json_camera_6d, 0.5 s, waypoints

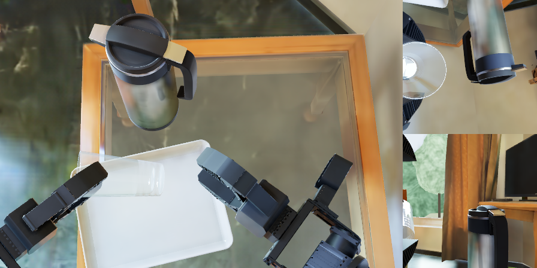R -11 33 789, -79 -59 19, 0 30 95, 94. L -149 60 820, 72 -57 40, 28 -29 -92, 64. Camera 1096, 0 -29 -96
{"right": {"position": [-0.011, 0.033, 0.789], "rotation": [0.619, -0.750, 0.232, 0.003, 0.297, 0.955], "gripper": 0.094}, "left": {"position": [-0.149, 0.060, 0.820], "rotation": [-0.640, -0.767, 0.044, 0.281, -0.287, -0.916], "gripper": 0.064}}

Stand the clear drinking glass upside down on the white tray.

{"right": {"position": [-0.011, 0.033, 0.789], "rotation": [0.619, -0.751, 0.231, 0.003, 0.296, 0.955], "gripper": 0.094}, "left": {"position": [-0.126, 0.040, 0.787], "rotation": [-0.718, -0.665, 0.205, 0.003, -0.298, -0.955], "gripper": 0.022}}
